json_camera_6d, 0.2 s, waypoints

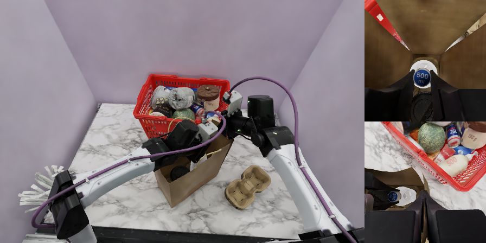R 139 23 681, -55 -19 81, 79 -42 44, 2. L 75 116 711, 65 0 76, 60 62 -51, 27. Camera 833, 1 -65 -76
{"right": {"position": [0.139, 0.023, 0.681], "rotation": [-0.264, -0.886, -0.382, 0.793, -0.425, 0.436], "gripper": 0.002}, "left": {"position": [0.075, 0.116, 0.711], "rotation": [0.469, -0.788, -0.399, 0.599, 0.616, -0.512], "gripper": 0.027}}

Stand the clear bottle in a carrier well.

{"right": {"position": [0.139, 0.022, 0.681], "rotation": [-0.264, -0.886, -0.382, 0.794, -0.424, 0.435], "gripper": 0.000}, "left": {"position": [0.079, 0.119, 0.719], "rotation": [0.482, -0.787, -0.386, 0.593, 0.617, -0.517], "gripper": 0.000}}
